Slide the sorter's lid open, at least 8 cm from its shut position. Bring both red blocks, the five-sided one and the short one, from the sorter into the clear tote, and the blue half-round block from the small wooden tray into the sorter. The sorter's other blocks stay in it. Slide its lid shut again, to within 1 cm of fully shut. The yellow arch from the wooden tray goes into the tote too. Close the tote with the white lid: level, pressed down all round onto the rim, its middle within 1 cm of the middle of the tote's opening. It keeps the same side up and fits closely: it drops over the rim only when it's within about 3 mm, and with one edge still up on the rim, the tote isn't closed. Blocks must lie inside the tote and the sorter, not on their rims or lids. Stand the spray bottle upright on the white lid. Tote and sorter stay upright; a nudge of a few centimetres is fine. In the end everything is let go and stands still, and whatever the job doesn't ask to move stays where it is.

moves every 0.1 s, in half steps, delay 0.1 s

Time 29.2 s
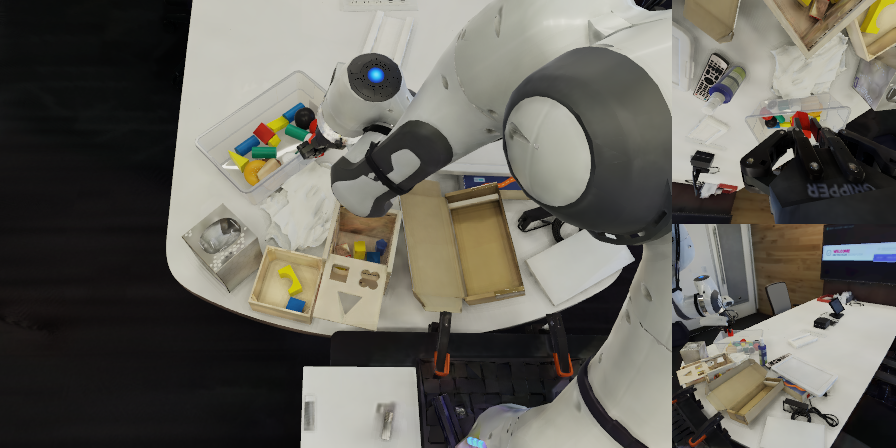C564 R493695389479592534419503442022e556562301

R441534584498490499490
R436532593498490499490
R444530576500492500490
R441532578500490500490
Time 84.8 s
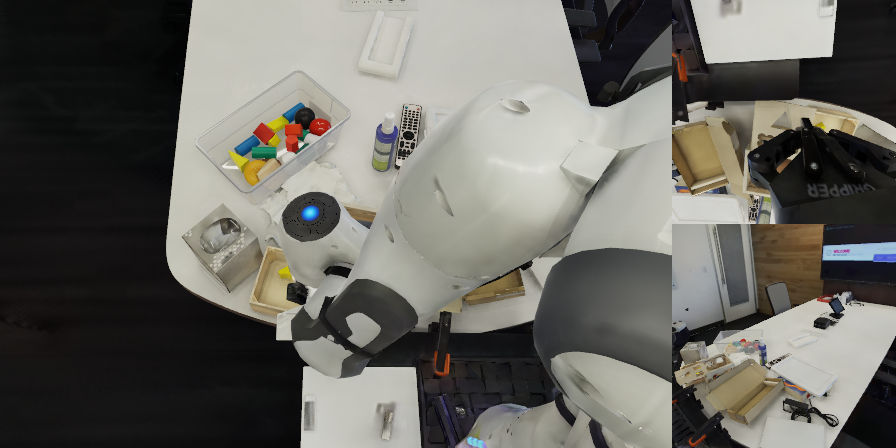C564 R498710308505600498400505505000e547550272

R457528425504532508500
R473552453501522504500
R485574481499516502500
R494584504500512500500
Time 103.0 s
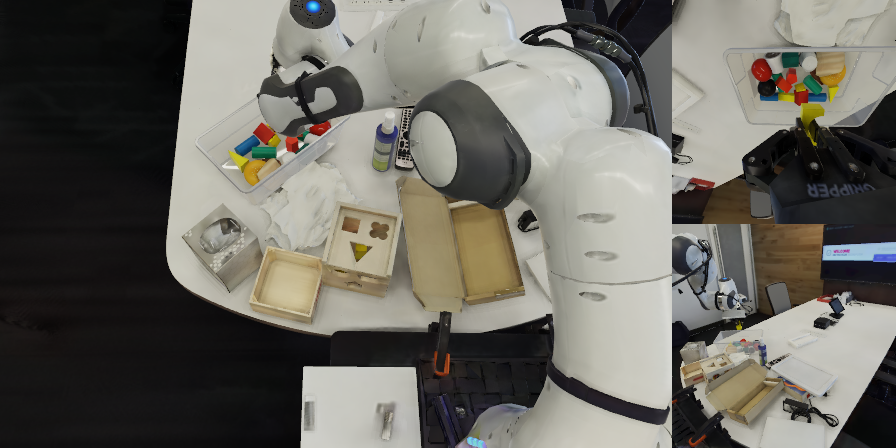C564 R471702424476592531427505432016e545590320

R495500503
hold
hold
hold
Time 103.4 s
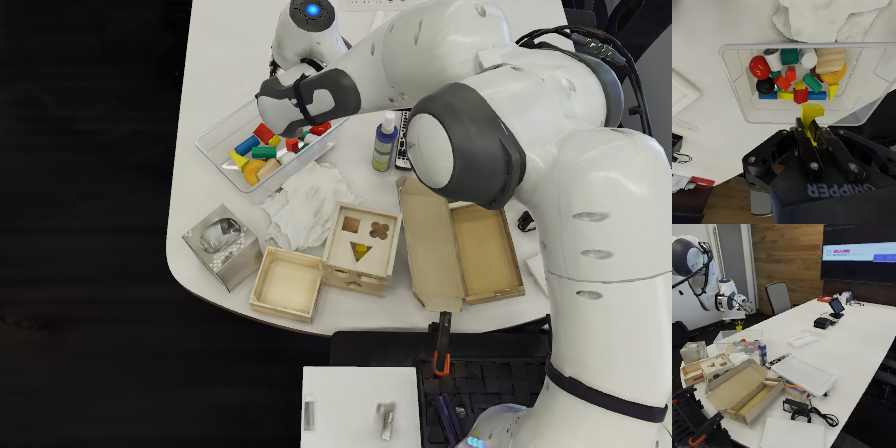C564 R470702425475591532427504432016e545591320

R504500499
R505500497
R505500497
R505500497
R505500497
R503498497
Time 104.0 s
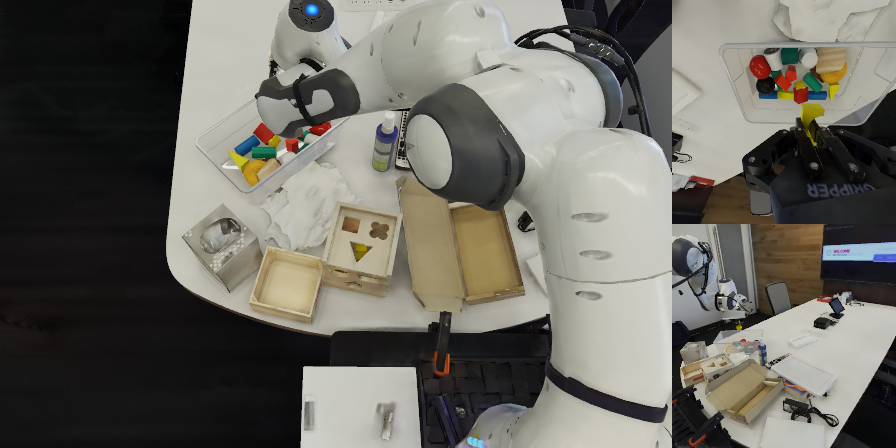C564 R470703425476591532427505431016e545591320

R503498497
hold
R501498496
R490520499
R477542501
R463566503
R451586509
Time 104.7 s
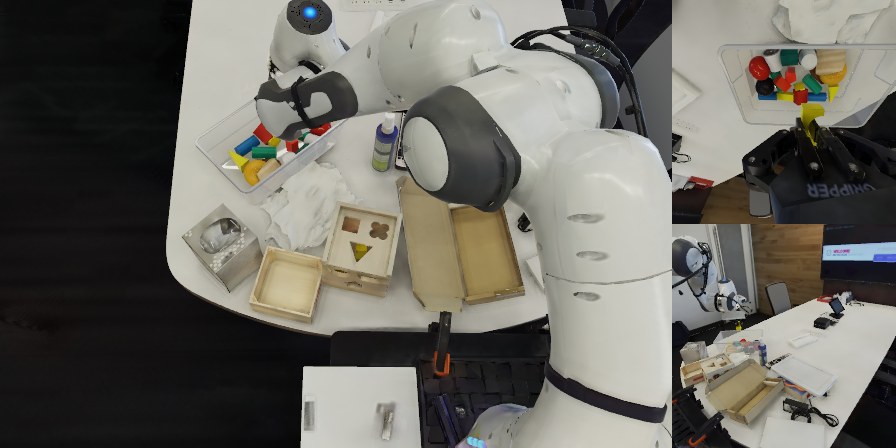C564 R469705424476592532428505431016e544593320

R444592518
R444596524
R449592528503504505490
R457584528503504505490
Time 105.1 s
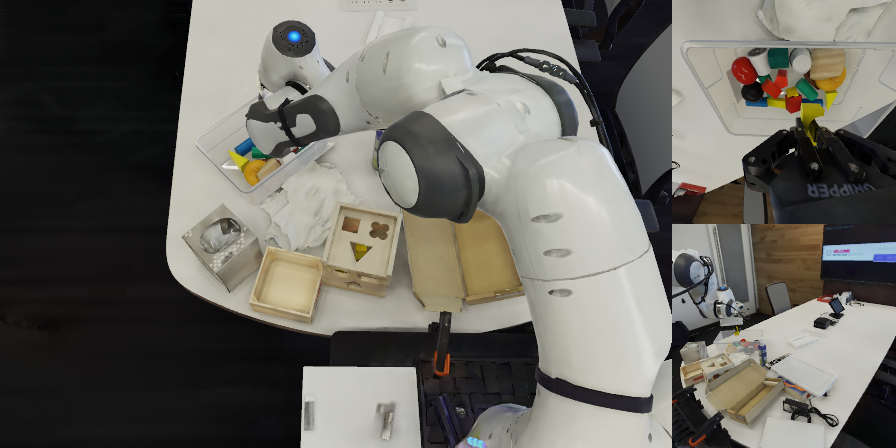C564 R463717422477592531429505430016e539602321

R470560528503504505490
R481550527503506503490
R488544525503506503490
R491540522503506503490
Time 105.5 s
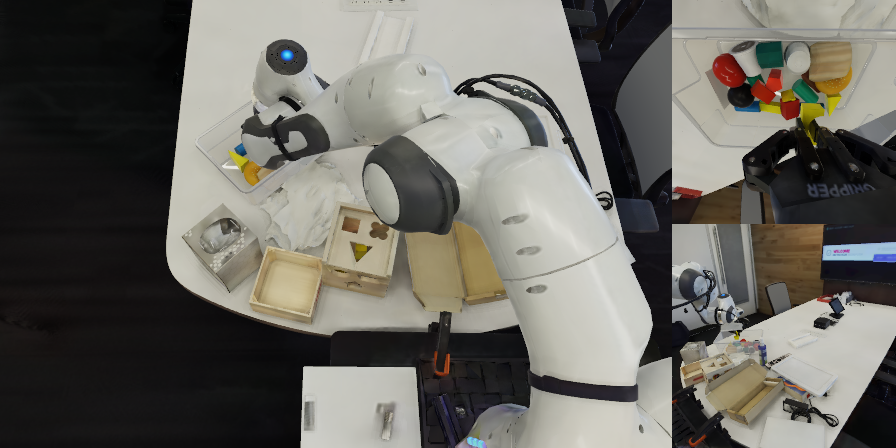C564 R460726424476592531429505430016e536612322

R492540518
R493536517
R493532515
R495530515
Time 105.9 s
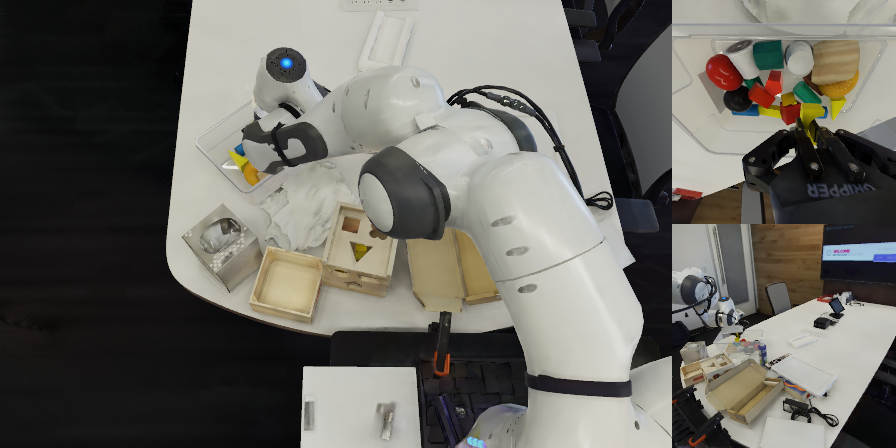C564 R459730424476592531428505430016e535617323

R496528513
R496528513
R496522513
R496518513
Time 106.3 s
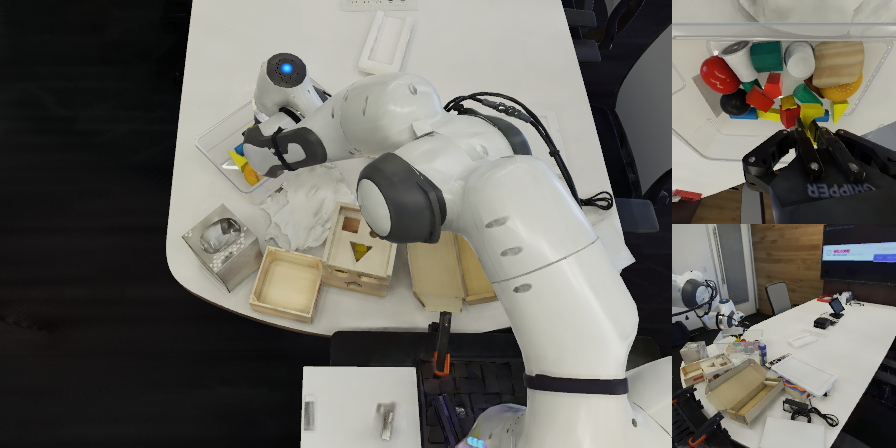C564 R459733425476592531428505431016e535620323

R496512511
R498510512501504503529
R498510512501504503529
R499510510501504503528
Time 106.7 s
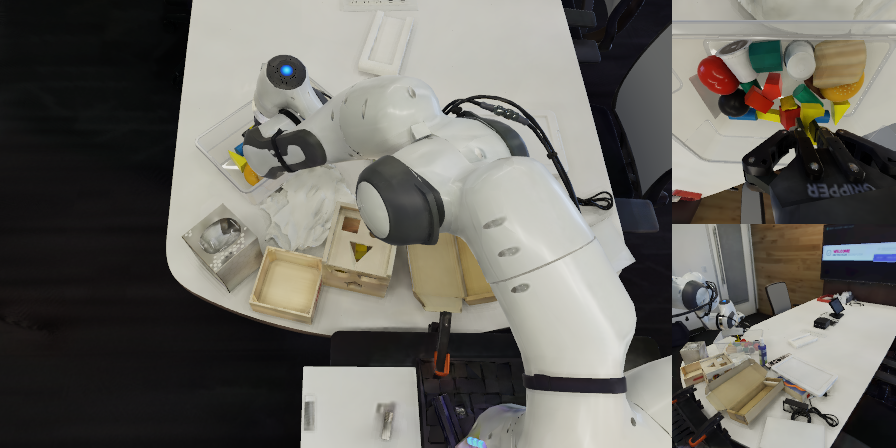C564 R459734425476592532428505431021e535621323

R499510508499504502519
R500508506500502500511
R499504504
hold
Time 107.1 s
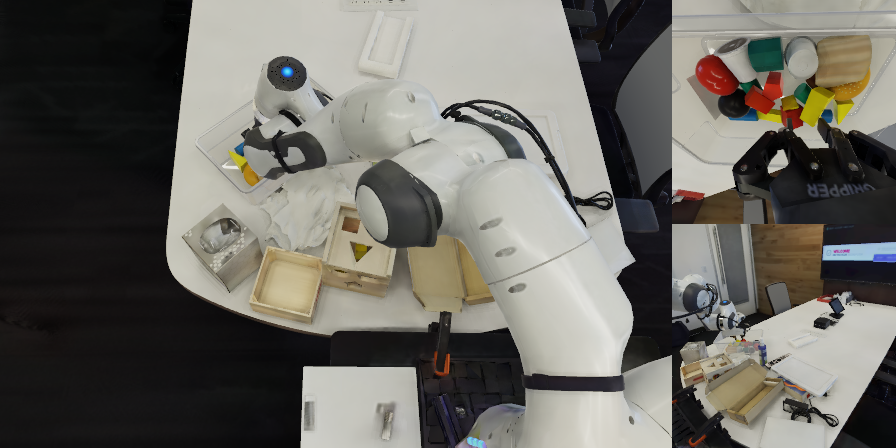C564 R458735426476591532427505432045e535623323

hold
hold
hold
R503500497
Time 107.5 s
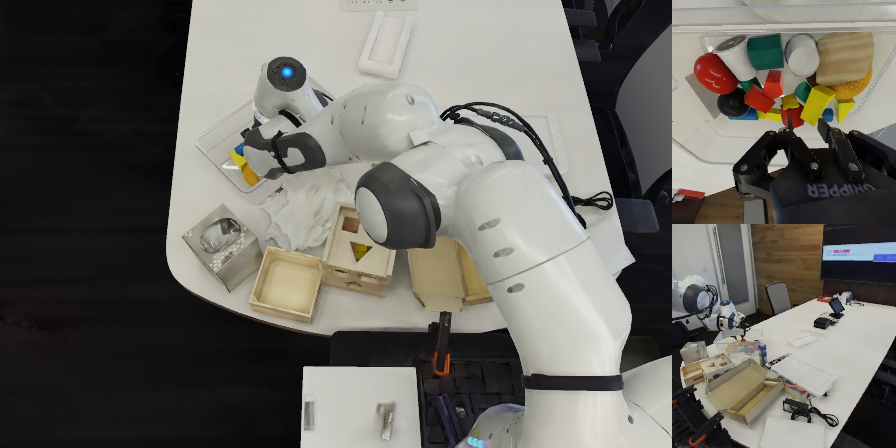C564 R458735426475591533427505432045e535624323

R503500497
R505500497
R505500497
R503500497
R503498499
hold
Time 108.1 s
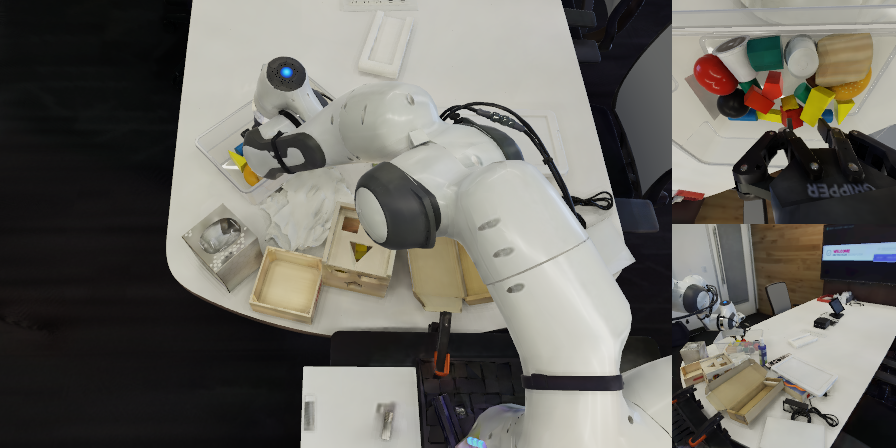C564 R458735426476591532427505432045e535624323

hold
hold
hold
hold
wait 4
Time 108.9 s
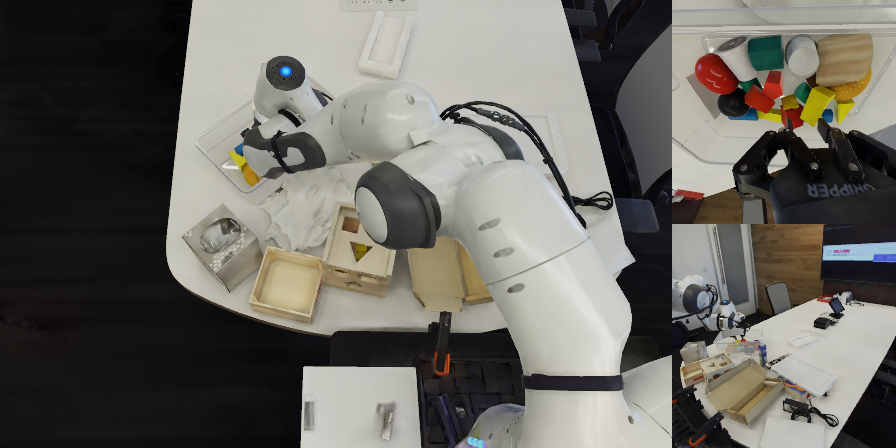C564 R458735426476592532427505432045e535623323

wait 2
R504474495
R505448491
R507404483
R512372475
R530352466497506501500
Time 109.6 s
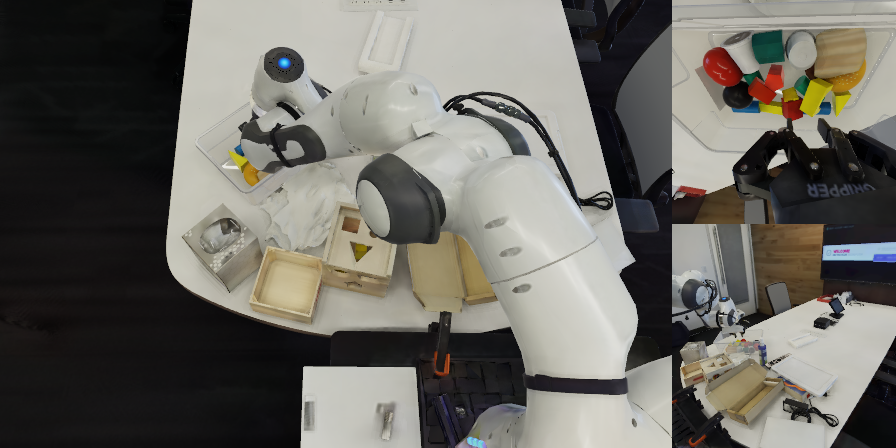C564 R458727427476591533427505432045e535617322

R547348458493514502500
R574380454491524501500
R593414454489534503500
R588450457489532503500
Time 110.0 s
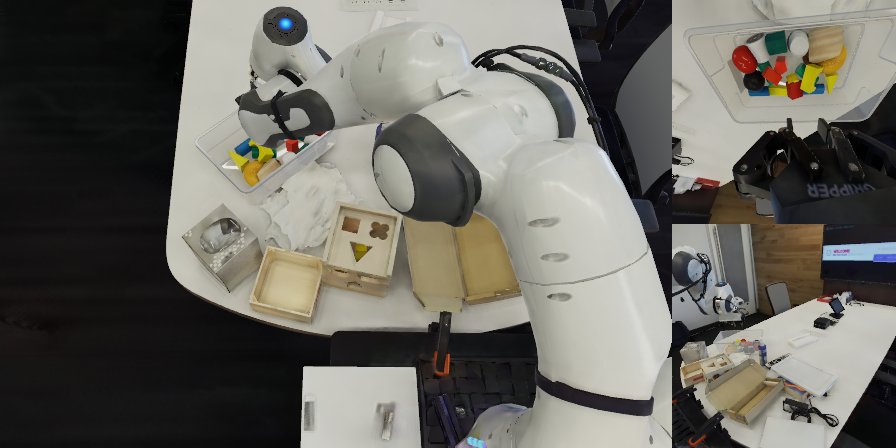C564 R462706426477591535422504438045e538598320

R589474459488536505500
R589484466487542506500
R566490473491534508500
R566486477493536508500
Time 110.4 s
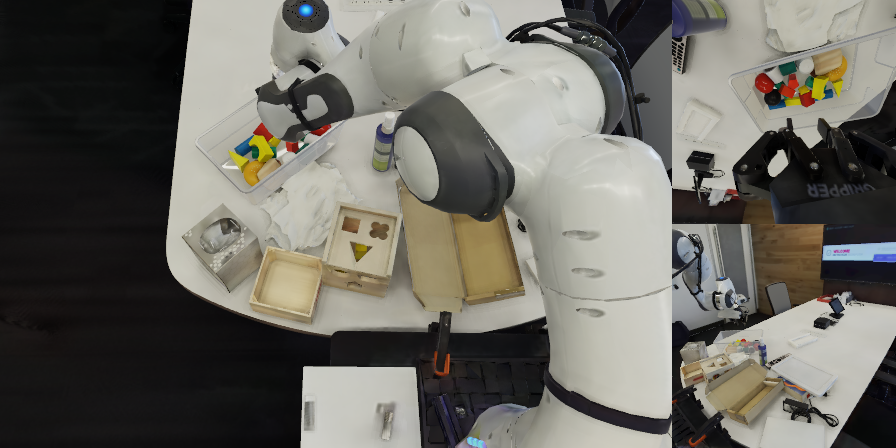C564 R477701423484593533411501454045e542586316

R570482479493540510500
R554484482495532509500
R560480484495534509500
R564480483494540511500
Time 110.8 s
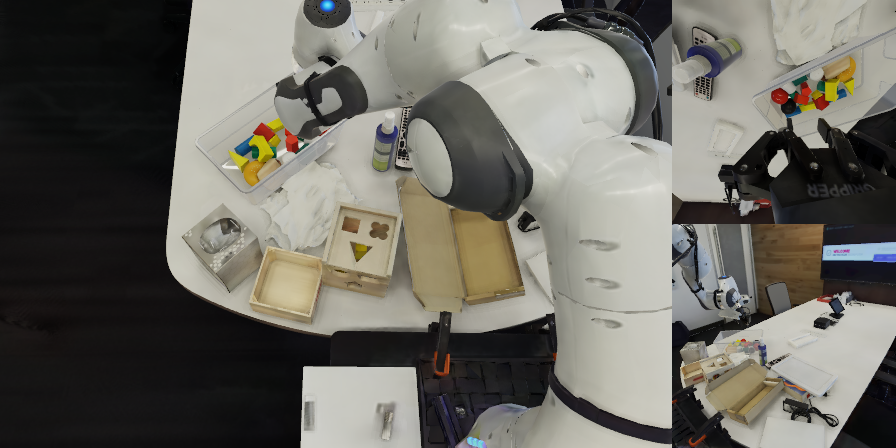C564 R488700422488594532404498471045e544581314

R549484484497532510500
R558482483495536509500
R562482482495540509500
R549484484495532509500
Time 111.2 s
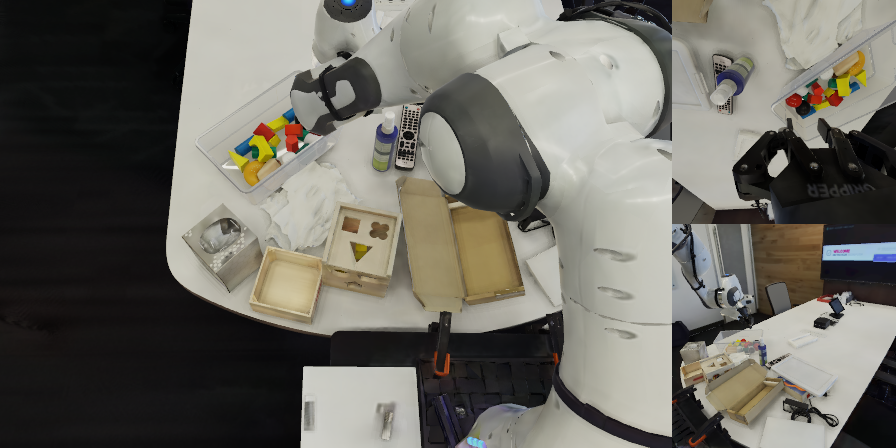C564 R499698421492595531401495489045e546576312

R556484482493534508500
R562484482493538508500
R549486484494532506500
R556486484493536508500
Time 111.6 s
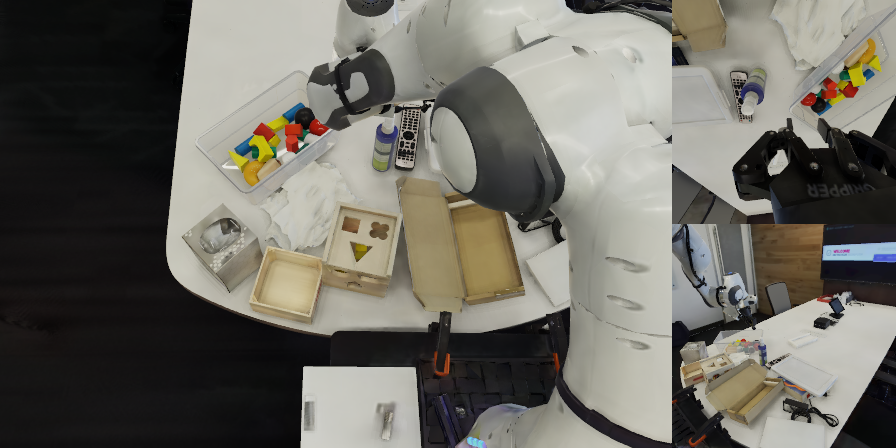C564 R510696420495595530401492508045e548573310

R562488482491540508500
R547490484493532508500
R554492484493534508500
R560492484493538508500
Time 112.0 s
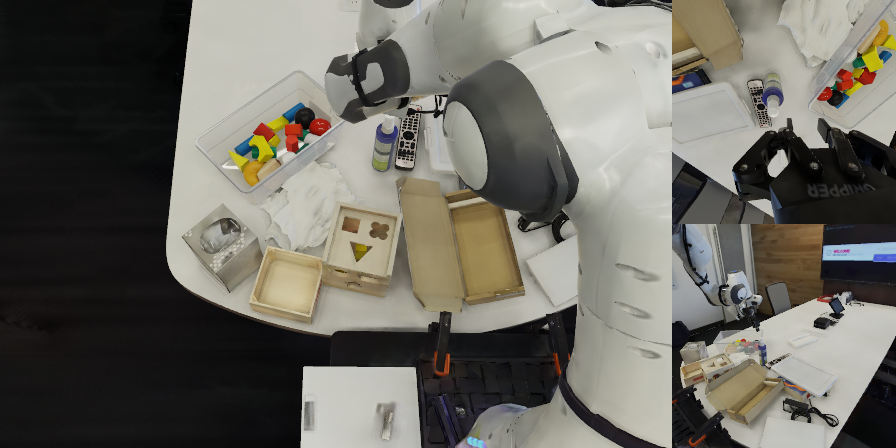C564 R521695419498596527404491527045e550570308

R547494486493532508500
R554494488493534508500
R559496487491538510500
R545498489493532508500
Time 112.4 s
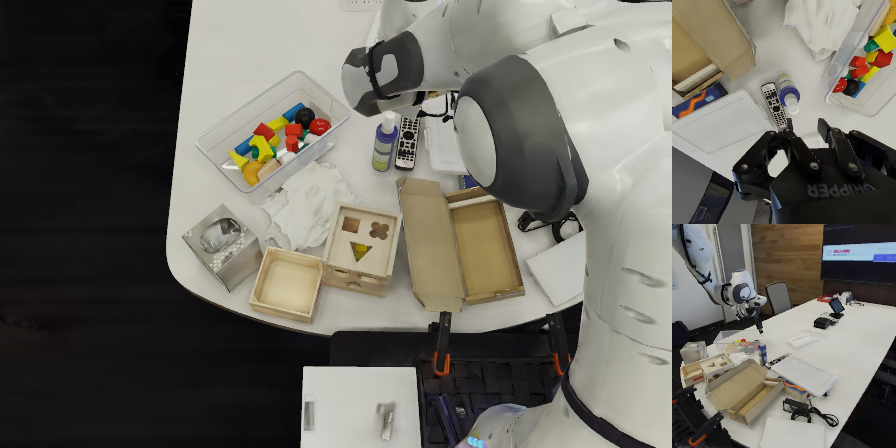C564 R531694418501597524411490545045e552568307

R554500490493534508500
R560502490493538508500
R545500491495532509500
R552502494495534509500
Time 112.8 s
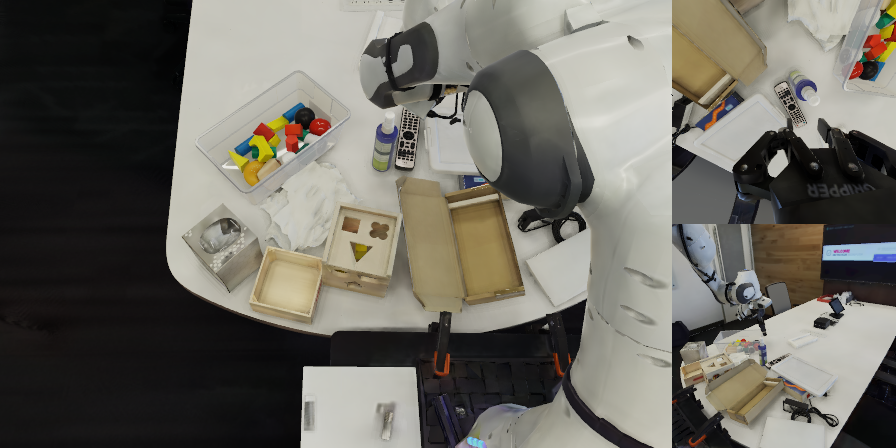C564 R542695417504598520421491561045e554567307

R559504492493538510500
R544504493495532509500
R552506496495534509500
R558508496493538510500
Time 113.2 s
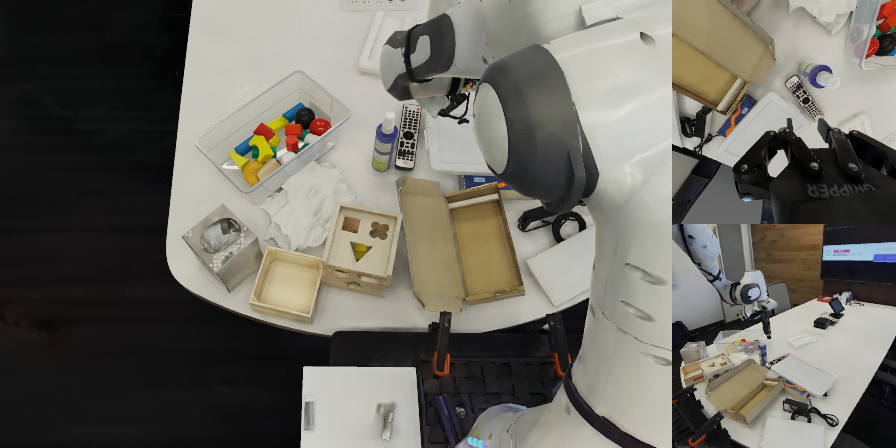C564 R553696416505599516434491575045e556567307

R543508497495532509500
R552512500495534509500
R556516501495538509500
R543516503495532509500
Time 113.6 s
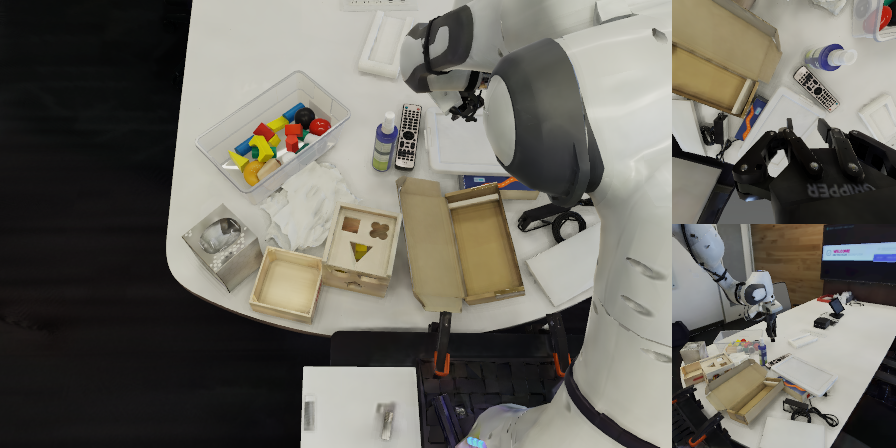C564 R563696414505599511449493586045e558567308

R553520505495534509500
R558524508493538508500
R544524512496532507500
R549524516496532507500
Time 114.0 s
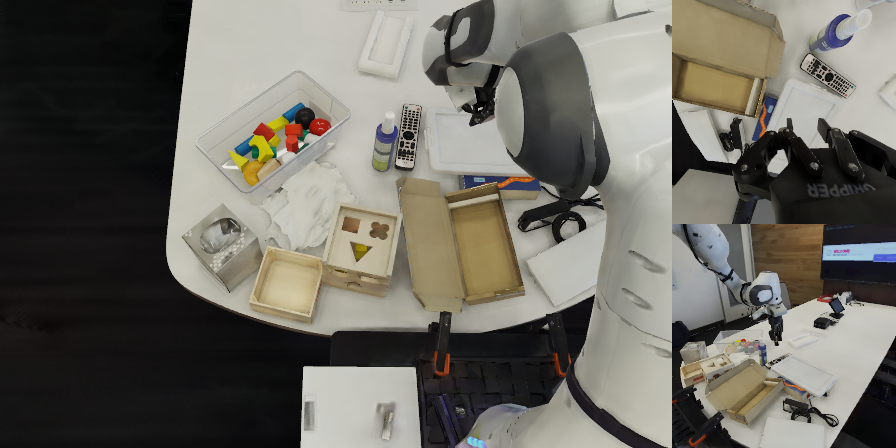C564 R574698411504600507467495594045e561567309

R548524520496534507500
R546524521496532507500
R543522522498528508500
R532522523498524506500
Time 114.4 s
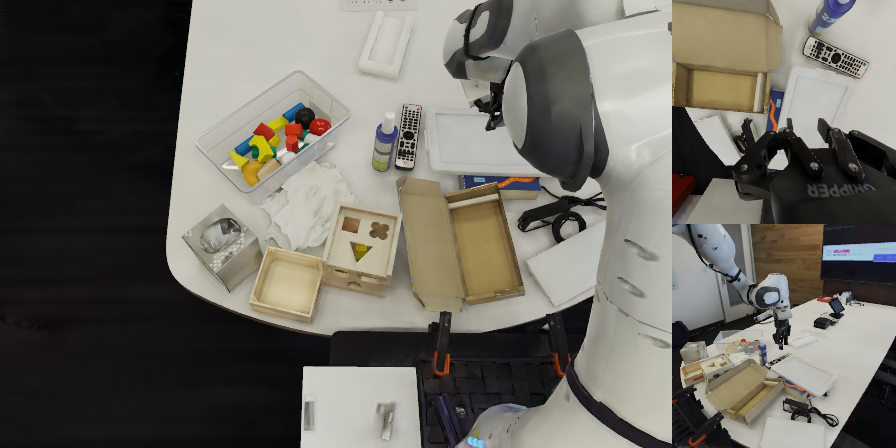C564 R583700410503600503483498599045e563569311

R524520523498520506500
R515518524498516506500
R510518526500512506500
R504516527501510504500
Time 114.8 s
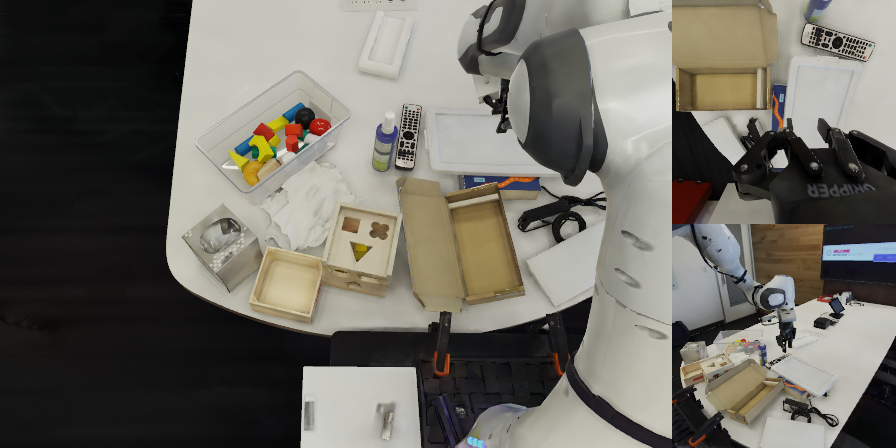C564 R589701410502600500494500600045e565570312

R505516525501508504500
R505514525501508504500
R507514523501508504500
R505514525501508504500
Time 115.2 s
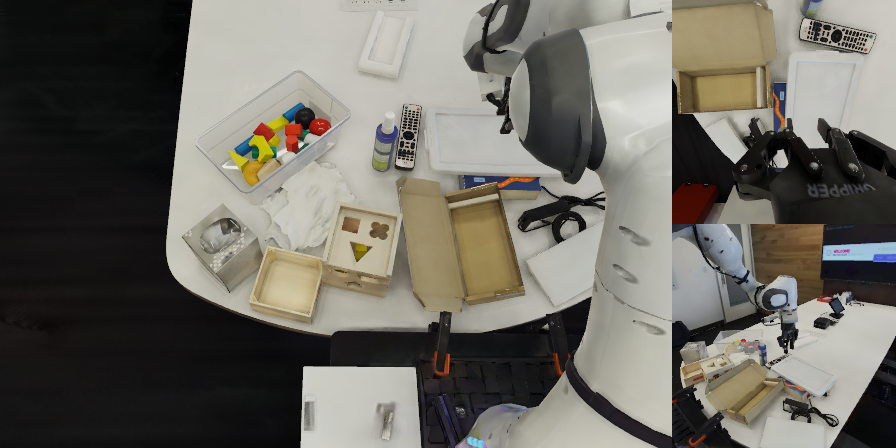C564 R592702410502600499500501600045e566571313

R500514525503506505500
R494512525
R490512524
R490512524
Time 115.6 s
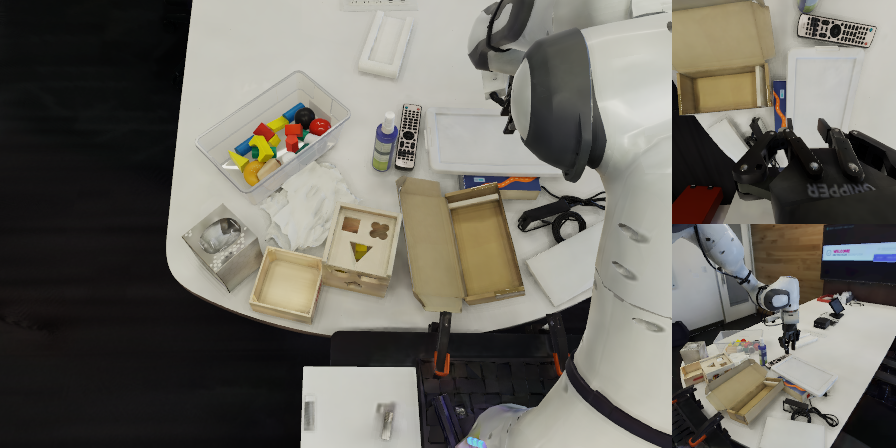C564 R593702410501600499502501600045e566572314

R490512524
R491512522
R493510515
R495506509
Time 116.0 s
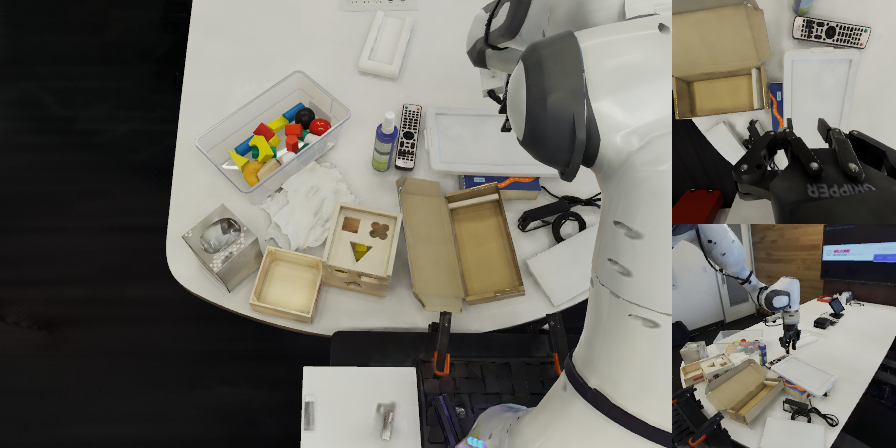C564 R593703412500600500504500600045e566573315

R497502503
R496498501
R497496497
R499496497
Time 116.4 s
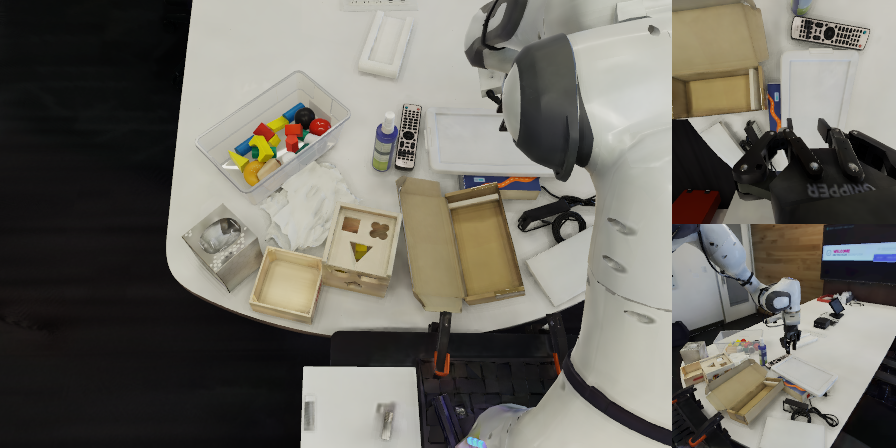C564 R592704413500600500502500600045e566574316

R499496496
R499496496
R499496496
R499496496
R499496496
R499496496
R501520490
R503544484498500499500
R505570477
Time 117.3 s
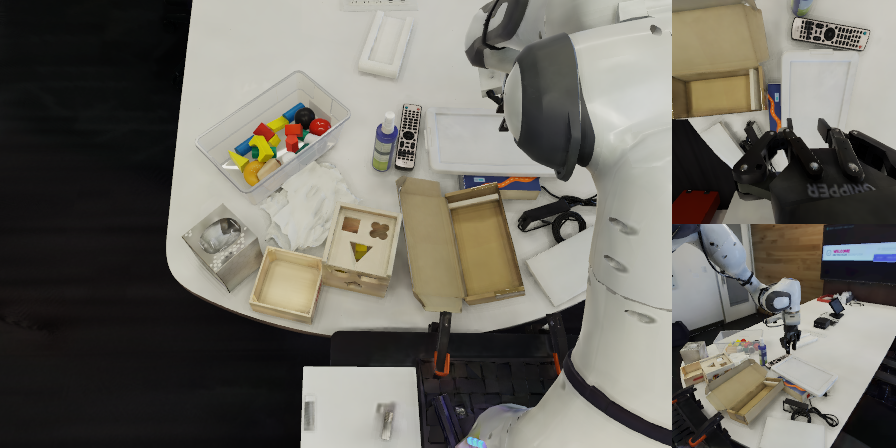C564 R592704413499600500502500600045e566575316

R510592476497500497500
R515600480
R518608485500502494500
R519606487502502494500
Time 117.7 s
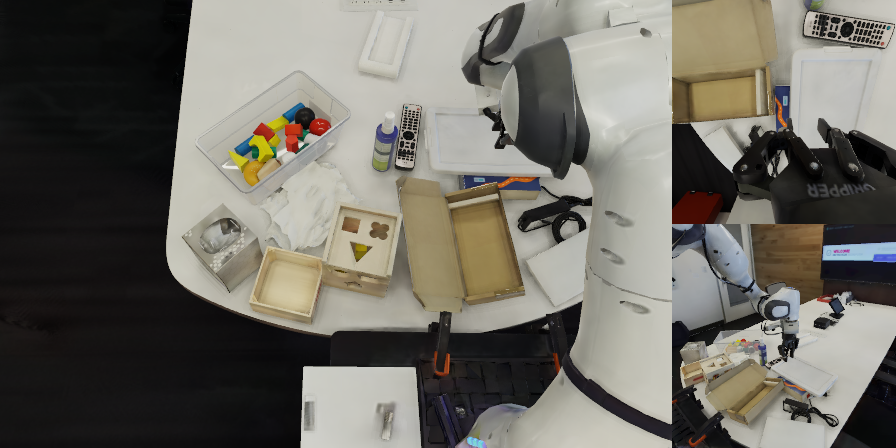C564 R592715408498600496502504600045e566578319

R518598491502500494500
R515572499504500495500
R513562506504500495500
R511554512506500496500
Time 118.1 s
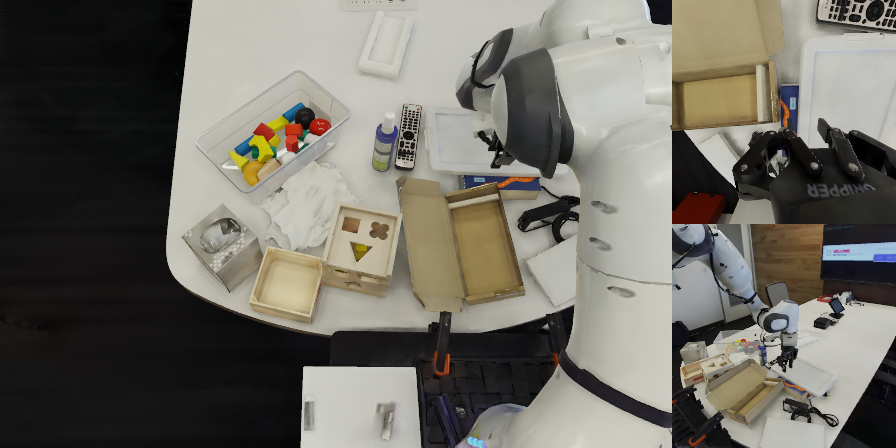C564 R593727404499600494503506600045e567584322

R510550514506500496500
R510548514506500496500
R510544514506500496500
R512540516506498496500
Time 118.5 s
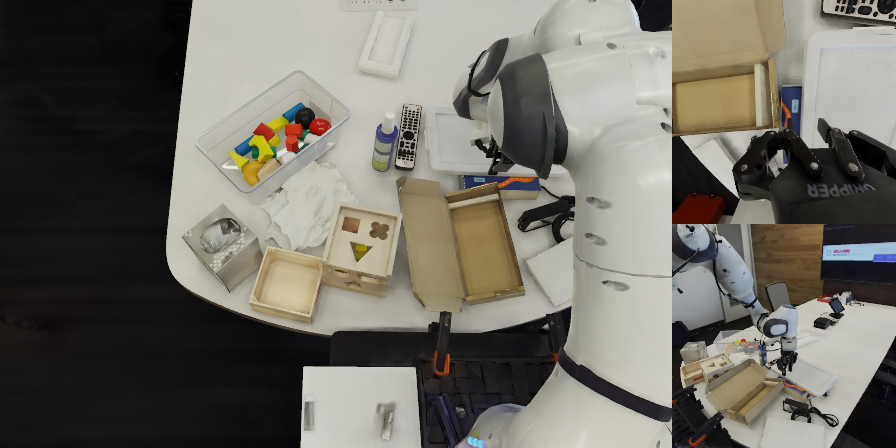C564 R593733403499600494504506600045e567587324

R511536518506498496500
R511536518506498496500
R510536516506500496500
R510536516506500496500
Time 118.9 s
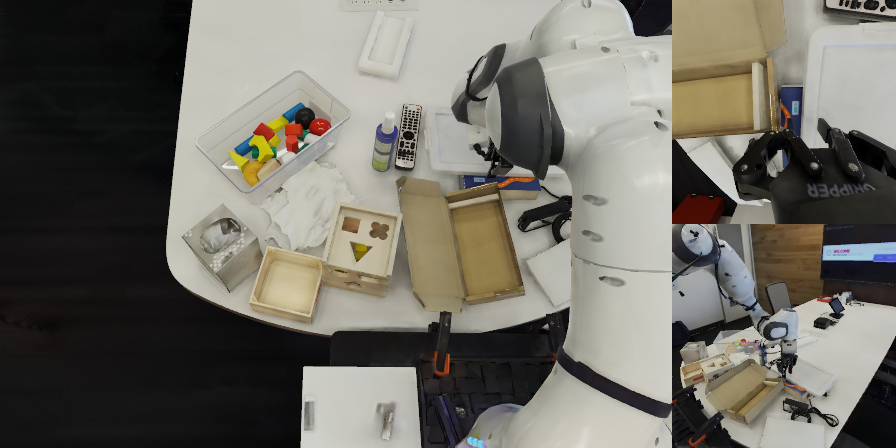C564 R593735403499600494503506600045e567589325

R510530516506500496500
R510524516506500496500
R512520516506498496500
R510516516506498496500
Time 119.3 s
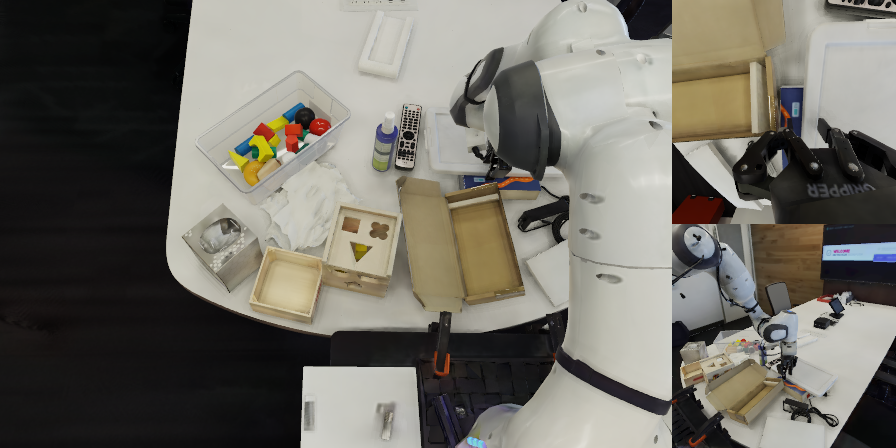C564 R593737403499600494503506600045e567591326

R510516516506500496500
R510516514506500496500
R509516511
R506512506
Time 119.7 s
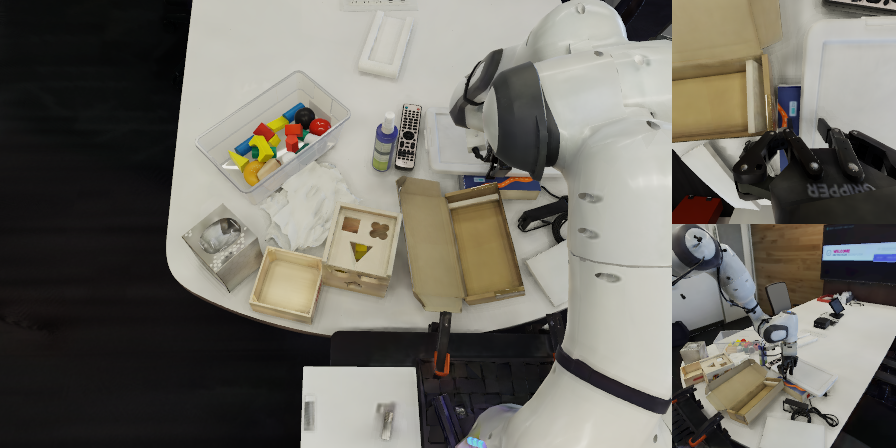C564 R594738404500600496503504600045e567592326

R503506505501500498460
R501500503500500500460
R499496502500500500460
R501496498500500500468
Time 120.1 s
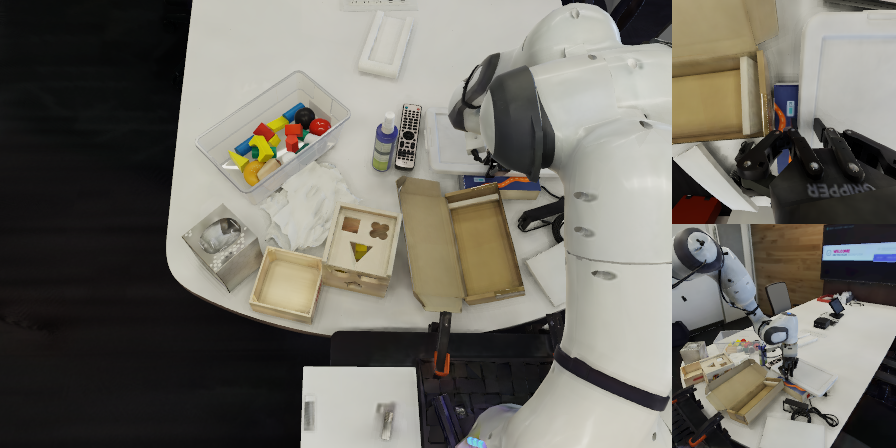C564 R595740406501600497503503600024e567593327

R500498494498500499477
R500498494498500499477
R500498494498500499478
R500498494
R500498494
R500498494
R500498494
R500498494
R500498494
R500498494
R500498494
R500498494
R500498494
R500498494
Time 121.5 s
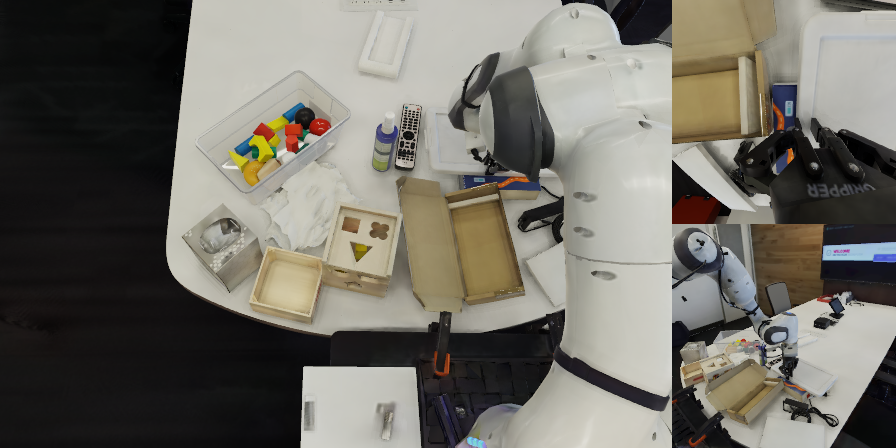C564 R595740406501600497503503600022e567593327

R500498494
R500500494
R500500494
R500500494
R500500494
R500500494
R500476494
R500454494
R496416499
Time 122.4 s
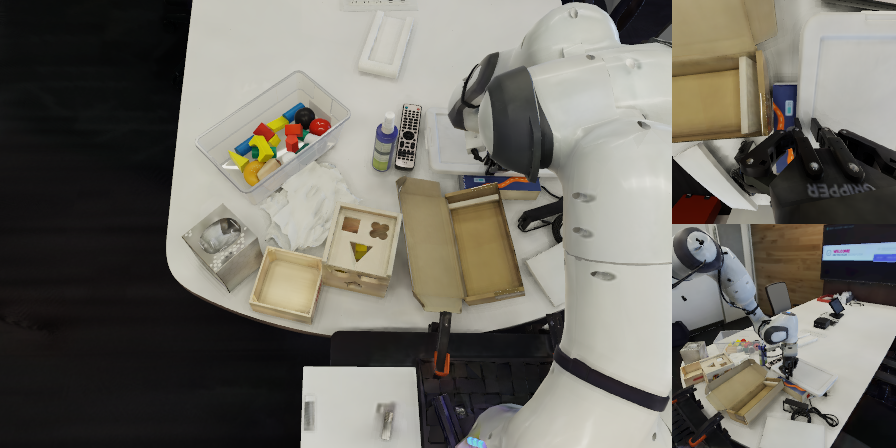C564 R595739405501600496503503600022e567592326

R494384504
R491354510
R487338515
R485330520
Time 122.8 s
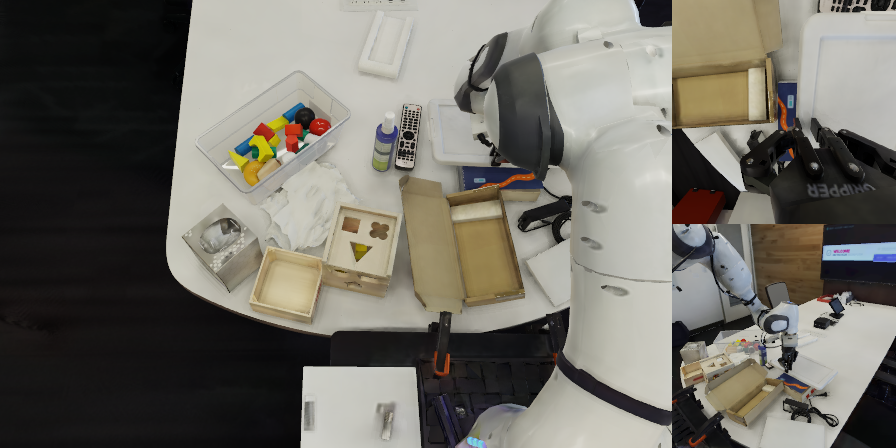C564 R594725404501600494503506600022e565584322

R485330527506500500490
R478334529509498499490
R471338531509496499490
R452370531509492499490
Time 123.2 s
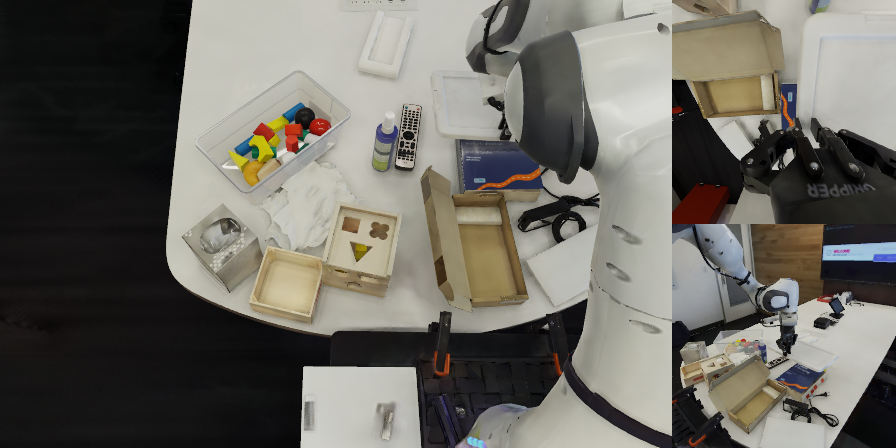C564 R591701405500600493503507600022e565571313

R433400531509488499490
R422426532511484497490
R416456532512482495490
R412474532512480495490
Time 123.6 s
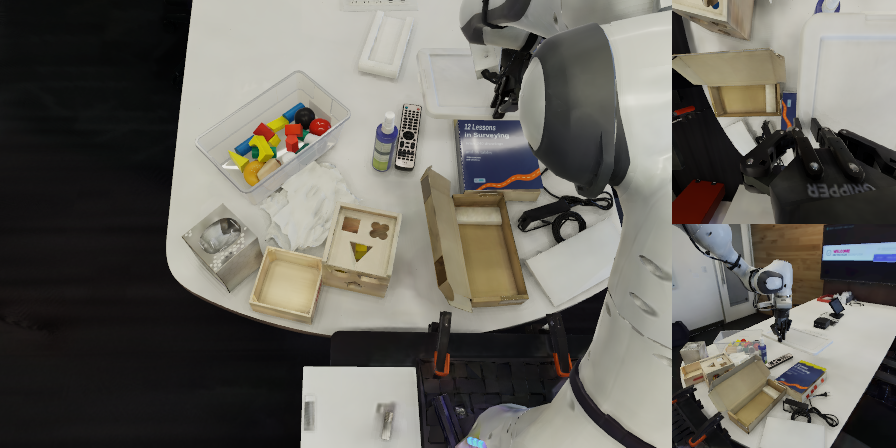C564 R581687405499600494497506600022e563564306

R407482535511478497490
R433486537511484497490
R432486541513484498490
R427486544515482499490
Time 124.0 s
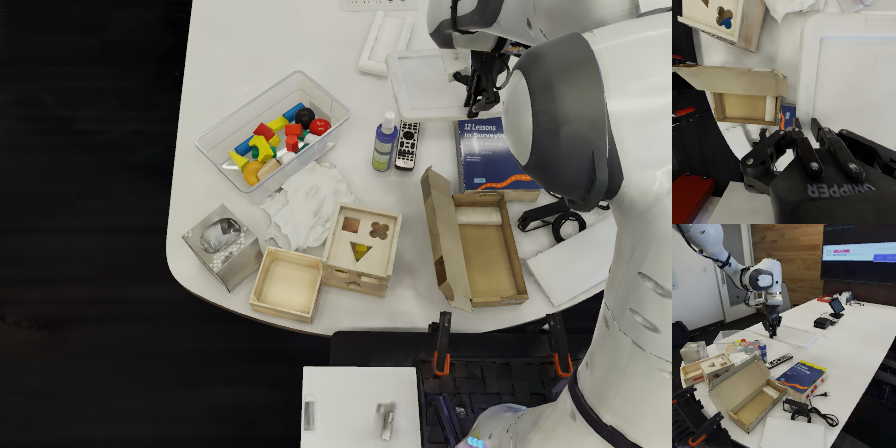C564 R568686405500600494487506599023e559563303

R414484546517480499490
R428484548517482499490
R423484551517482499490
R420484552517480499490
